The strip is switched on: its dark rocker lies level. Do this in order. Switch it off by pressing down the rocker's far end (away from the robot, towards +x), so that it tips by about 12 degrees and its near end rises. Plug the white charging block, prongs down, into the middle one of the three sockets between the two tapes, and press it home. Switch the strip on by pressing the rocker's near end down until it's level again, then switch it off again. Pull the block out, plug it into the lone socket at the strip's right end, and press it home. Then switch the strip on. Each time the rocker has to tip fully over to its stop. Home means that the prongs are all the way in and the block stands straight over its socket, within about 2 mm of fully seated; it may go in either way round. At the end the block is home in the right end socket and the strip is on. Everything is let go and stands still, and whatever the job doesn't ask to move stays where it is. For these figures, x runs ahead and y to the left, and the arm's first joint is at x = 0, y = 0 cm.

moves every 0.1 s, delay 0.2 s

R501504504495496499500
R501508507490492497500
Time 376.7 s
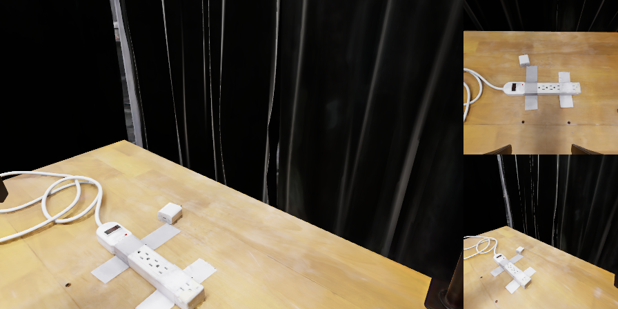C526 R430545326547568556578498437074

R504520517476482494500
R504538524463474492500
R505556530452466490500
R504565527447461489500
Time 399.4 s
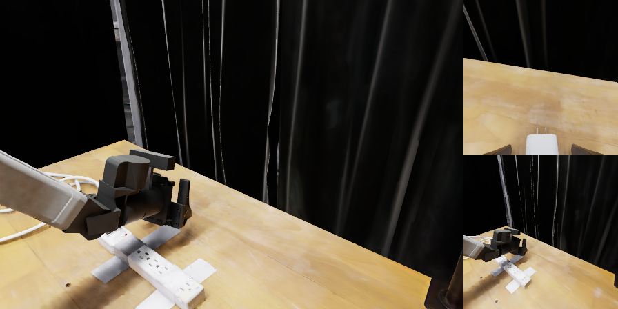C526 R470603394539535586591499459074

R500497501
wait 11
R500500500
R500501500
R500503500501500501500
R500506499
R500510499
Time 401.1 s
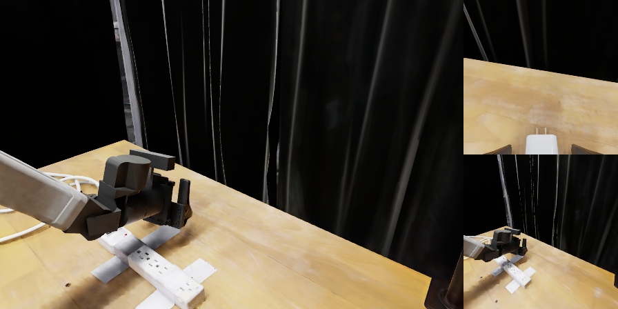C526 R470603394538534586591499460074

R499514498
R499515497
R498516496498499503500
R498515496498499503500
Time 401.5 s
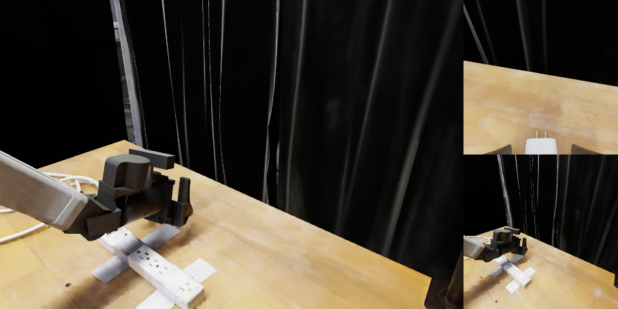C526 R471602395539532586591498460074

R498515496498499503500
R499515496498500503500
R499515496498500503500
R499513496
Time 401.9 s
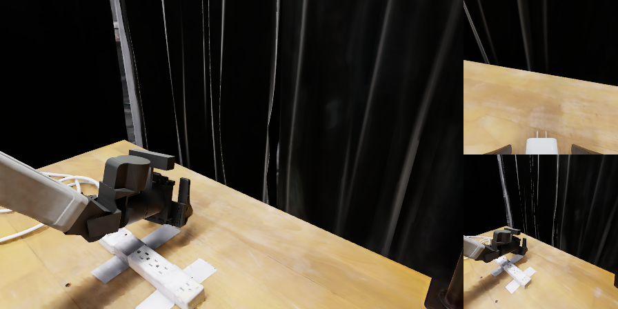C526 R471603395538532587592498460074

R499508497
R499503499
hold
hold
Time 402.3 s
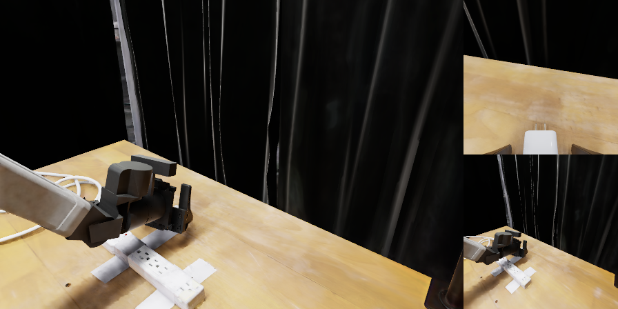C526 R471606394537534586592499460074

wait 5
R499501500500500500460
R499502500499500500460
R499502500499500500460
R499503500499500500462
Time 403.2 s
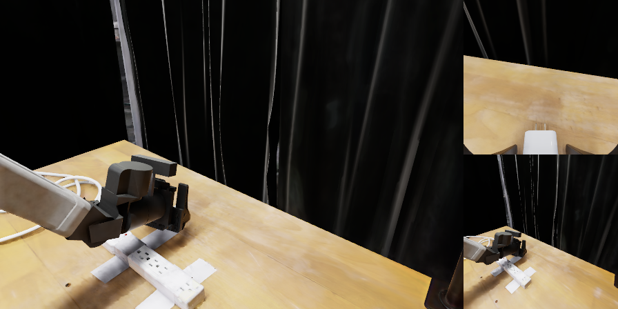C526 R471606394537534586592500460050

R499503499499500500463
R499503499499500500463
R499503500499500500463
R499503499
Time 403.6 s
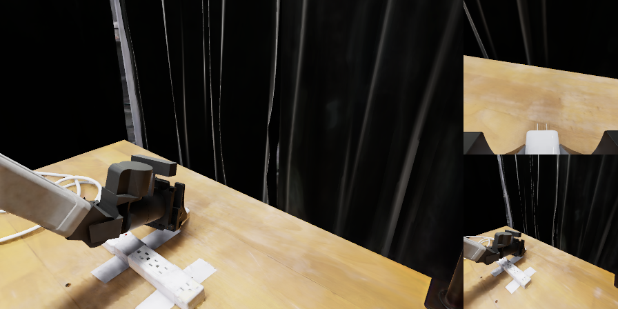C526 R471606394537534586592500461038

R500499499497500499490
R500495500495500498490
R500484499489500496490
R500473498483500494490
R500462488472498490490
R498451480464497485490
R496445467454490481490
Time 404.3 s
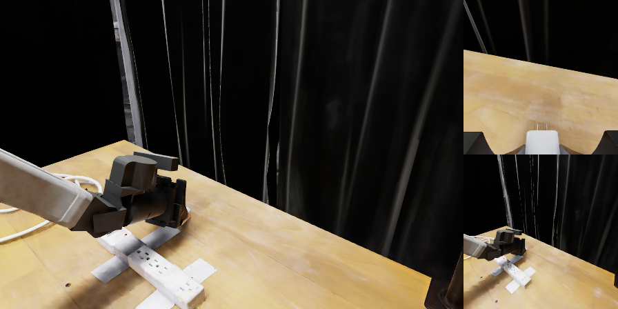C526 R471605394536542583592495462038

R495441457448485478490
R493447446442478479490
R490458436438475481490
R487474430436470485490
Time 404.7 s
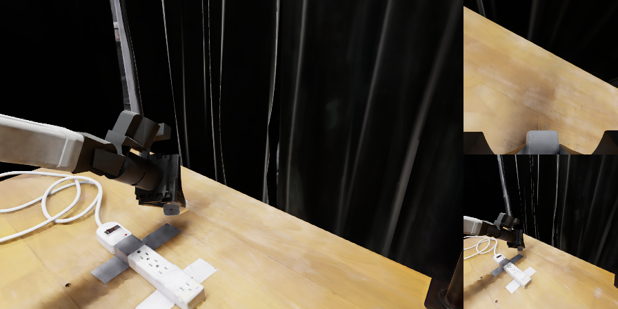C526 R471595389537567564593469479038

R485495428433467490490
R481518420430463496490
R478527413429461500490
R480523422437464503490
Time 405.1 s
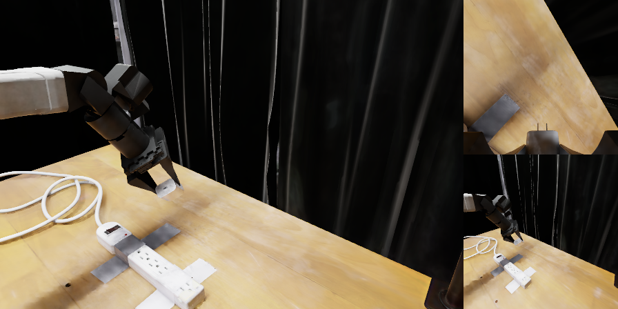C526 R470581376538585535585452523038

R488513442450468503490
R497506468468476501490
R500511484480484500490
R501511496488490500490
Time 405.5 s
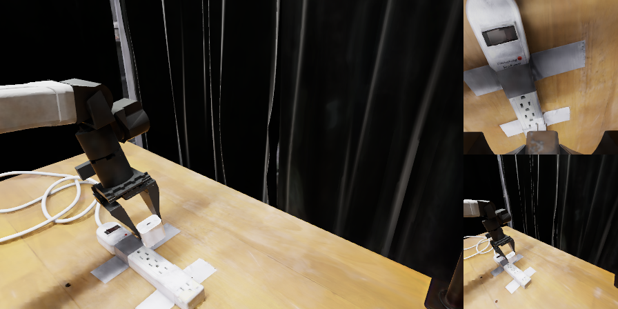C526 R464589355529596494572483568038

R501509503491493500490
R500504503494495499490
R500497502497496498490
R498493497497497498490
